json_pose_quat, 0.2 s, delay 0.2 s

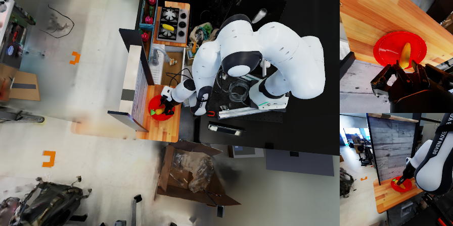R 570 133 45, 41 23 -88, -48 88 0, 50. Camera 507 392 1144, 1 -21 -98, -99 -13 2
{"arm": {"position": [0.570, 0.133, 0.045], "rotation": [0.236, -0.239, 0.940, 0.062], "gripper": 0.050}}

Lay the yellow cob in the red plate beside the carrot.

{"arm": {"position": [0.531, 0.041, 0.104], "rotation": [0.212, -0.185, 0.959, 0.048], "gripper": 0.062}}
